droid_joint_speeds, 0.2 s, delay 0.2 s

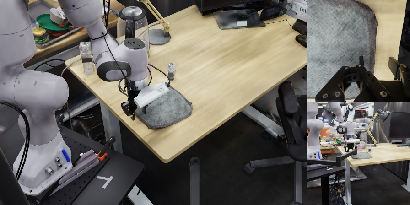R joints 19 7 -41 -161 24 166 -113, 325 -172 28, 1 0 -100, -93 37 -1, 53. Camera -418 -669 976, 62 35 -70, 50 -87 0

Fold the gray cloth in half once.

[-0.15, 0.11, 0.21, 0.04, 0.26, 0.05, -0.20, 0.40]
